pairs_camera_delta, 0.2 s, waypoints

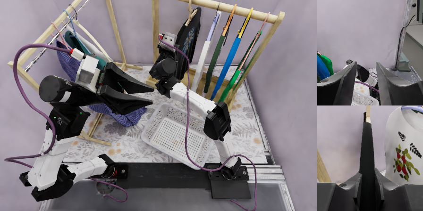R 80 -271 791, 46 -84 27, 88 40 -25, 17. L -28 -28 430, 94 -11 -31, -6 86 -51, 35. Camera 961, -1 -52 -85

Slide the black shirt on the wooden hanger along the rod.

R: grip=+20 | L: position x=+0 y=+0 z=+0 grip=-1
